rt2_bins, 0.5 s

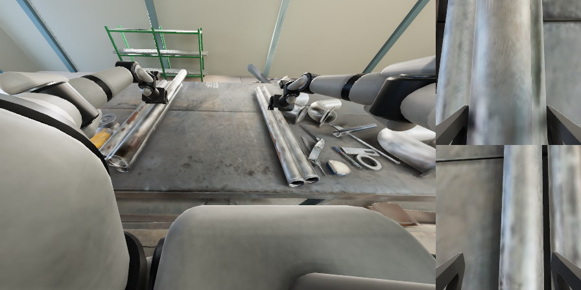R 684 -269 121, 63 4 -77, -2 -100 -7, 65. L 686 349 148, 65 -2 -76, -2 -100 0, 57. Base. Camera 64 59 462, 70 -2 -72, 0 -100 2

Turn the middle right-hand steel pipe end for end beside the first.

0 127 126 112 125 129 125 68 132 127 122 126 123 128 212 128 125 128
